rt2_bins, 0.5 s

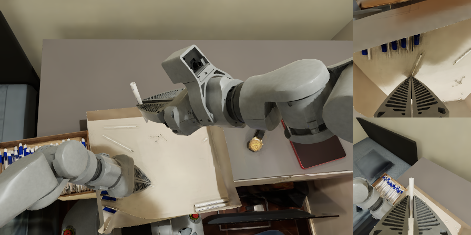R 610 -30 322, 36 48 -80, 66 -73 -14, 8. L 498 -37 17, -6 -54 -84, 99 -12 0, 0. Camera 372 27 881, 34 -19 -92, -14 -98 15

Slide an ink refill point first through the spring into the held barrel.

0 128 128 128 128 128 128 245 128 128 137 128 128 129 221
